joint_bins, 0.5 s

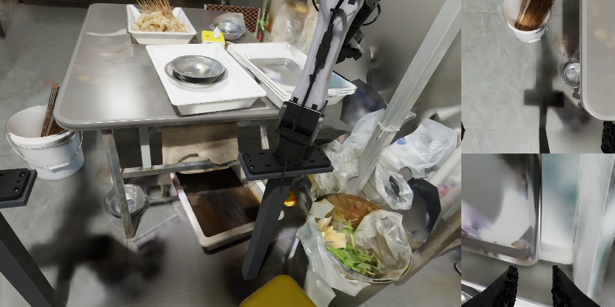R joints -45 91 71 -62 -18 38, 256 -490 134, 31 12 -94, -94 -12 -33, 27. L joints 13 78 98 -83 6 11, 279 357 313, 46 0 -89, 0 -100 0, 94. Camera -414 -17 427, 72 -27 -64, -25 -96 12

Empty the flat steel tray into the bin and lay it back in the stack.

128 128 128 128 128 127 76 128 128 128 128 128 128 255
